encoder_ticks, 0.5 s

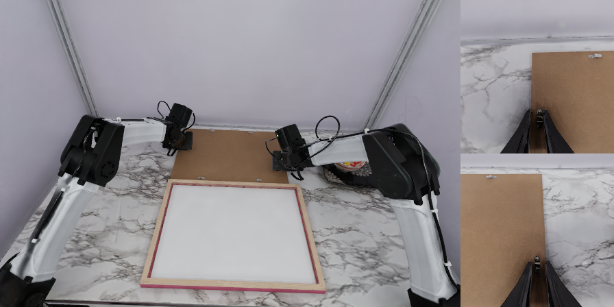R joints 29 132 88 -6 19 21, 523 -184 17, 69 -1 -72, 0 -100 1, 21. L joints -22 148 118 -19 -16 -17, 609 198 17, 69 2 -72, 1 -100 -2, 21. Camera -167 24 640, 76 -2 -65, 1 -100 4
2373,3549,3048,1974,2267,2291,21,1796,3734,3386,1827,1862,1859,21

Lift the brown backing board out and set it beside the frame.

2373,3515,3072,1916,2268,2285,23,1798,3707,3414,1772,1870,1860,23
